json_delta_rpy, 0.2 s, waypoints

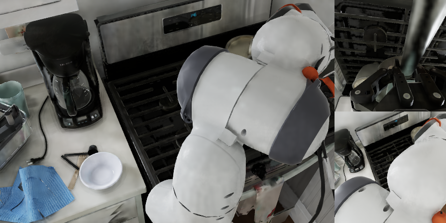R 403 -403 224, 36 12 -93, -31 95 0, 23. Camera -243 115 969, 64 -14 -76, -22 -98 -1

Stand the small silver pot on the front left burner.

{"arm": {"position": {"x": -8.3, "y": 47.6, "z": 1.9}, "rotation": {"roll": -0.1, "pitch": -1.2, "yaw": 3.5}, "grip": 0.00}}
